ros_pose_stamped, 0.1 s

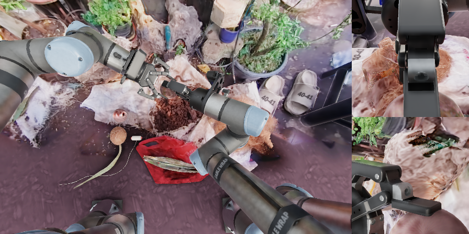R 511 0 262, 53 76 -37, 3 -45 -89, 82. L 506 -1 261, -30 -81 -50, -85 47 -25, 69. Camera 273 -17 735, 25 -1 -97, -2 -100 0
right_pose: {position: {x: 0.5114, y: 0.0005, z: 0.2618}, orientation: {x: -0.817, y: 0.131, z: -0.242, w: 0.506}}
right_gripper: {position: 0.0817}
left_pose: {position: {x: 0.5058, y: -0.0015, z: 0.2606}, orientation: {x: 0.383, y: -0.776, z: 0.344, w: 0.364}}
left_gripper: {position: 0.0686}

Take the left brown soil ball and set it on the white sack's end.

right_pose: {position: {x: 0.4922, y: -0.0273, z: 0.2753}, orientation: {x: -0.817, y: 0.132, z: -0.241, w: 0.506}}
right_gripper: {position: 0.0809}
left_pose: {position: {x: 0.5207, y: 0.0259, z: 0.2471}, orientation: {x: 0.399, y: -0.769, z: 0.347, w: 0.359}}
left_gripper: {position: 0.0279}
